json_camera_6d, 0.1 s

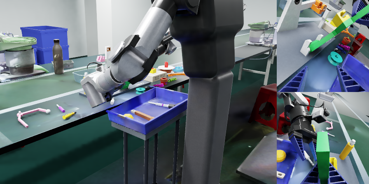R -50 -144 1337, -71 43 -55, -70 -52 49, 12. L -97 -31 1301, 28 -14 95, 86 -40 -32, 55. Camera 473, 1 -94 -33
{"right": {"position": [-0.050, -0.144, 1.337], "rotation": [0.072, -0.738, -0.671, -0.700, -0.516, 0.493], "gripper": 0.012}, "left": {"position": [-0.097, -0.031, 1.301], "rotation": [-0.428, -0.904, -0.006, 0.858, -0.405, -0.318], "gripper": 0.055}}

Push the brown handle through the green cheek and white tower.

{"right": {"position": [-0.057, -0.148, 1.343], "rotation": [0.025, -0.768, -0.640, -0.716, -0.460, 0.525], "gripper": 0.000}, "left": {"position": [-0.097, -0.031, 1.301], "rotation": [-0.429, -0.903, -0.006, 0.857, -0.405, -0.318], "gripper": 0.056}}
